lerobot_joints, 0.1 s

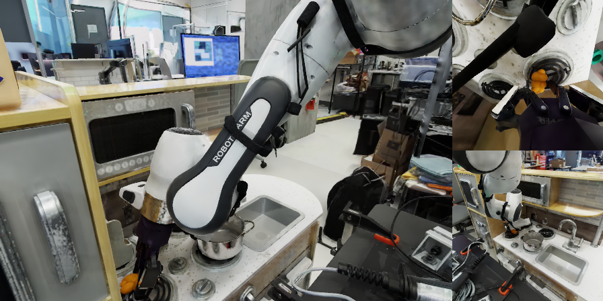R joints -13 71 29 -94 -38 167 -36, 634 236 35, 13 31 -94, -93 38 0, 58. Camera 206 381 489, 68 -64 -35, -68 -73 0
{"j1.pos": -13.5, "j2.pos": 70.7, "j3.pos": 28.8, "j4.pos": -94.2, "j5.pos": -37.7, "j6.pos": 166.6, "j7.pos": -36.1, "grip.pos": 65}

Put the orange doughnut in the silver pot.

{"j1.pos": -13.5, "j2.pos": 70.8, "j3.pos": 28.8, "j4.pos": -94.1, "j5.pos": -37.7, "j6.pos": 166.6, "j7.pos": -36.3, "grip.pos": 61}
